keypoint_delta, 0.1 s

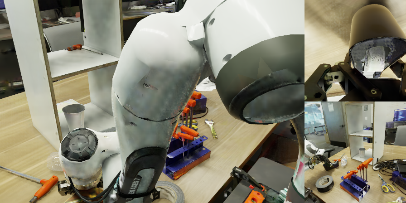R -195 589 586, -16 85 50, -95 -1 -30, 60. Camera 634, 0 45 89, 100 0 0

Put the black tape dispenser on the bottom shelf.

R499442504459505479537505502
